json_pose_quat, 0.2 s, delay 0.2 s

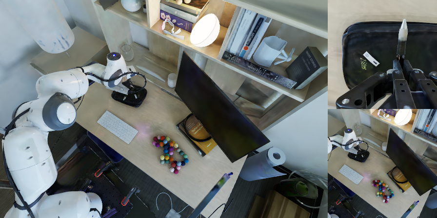R 615 349 76, 1 0 -100, -34 94 0, 9. Camera 282 -257 1076, 35 29 -89, 64 -76 0
{"arm": {"position": [0.615, 0.349, 0.076], "rotation": [0.007, -0.175, 0.985, 0.001], "gripper": 0.009}}

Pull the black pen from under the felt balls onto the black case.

{"arm": {"position": [0.629, 0.372, 0.055], "rotation": [-0.002, -0.160, 0.987, -0.001], "gripper": 0.000}}
